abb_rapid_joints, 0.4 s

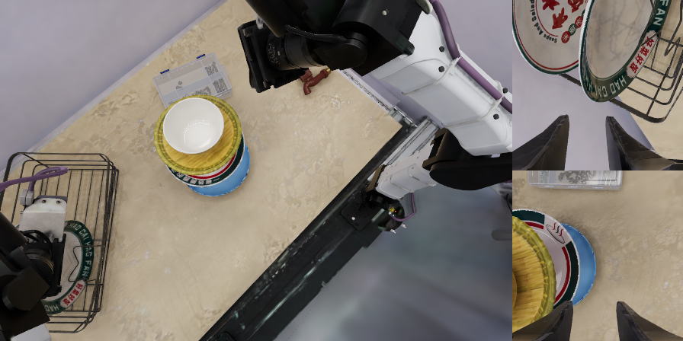R joints 19 90 111 -73 12 31, 342 -205 318, 63 0 -77, -22 -96 -18, 36. L joints -10 94 95 -65 -26 40, 365 338 248, 47 37 -80, -53 -61 -59, 29. Camera 139 -1 767, 18 -16 -97, -69 -72 -1
T_ROB_R: MoveAbsJ [19.0,90.3,111.3,-73.3,11.9,31.1], vmax, fine, tool0;
T_ROB_R: g_MoveTo 35.5;
T_ROB_L: MoveAbsJ [-10.2,93.5,95.2,-64.8,-26.4,39.6], vmax, fine, tool0;
T_ROB_L: g_MoveTo 28.8;

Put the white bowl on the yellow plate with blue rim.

Stop;
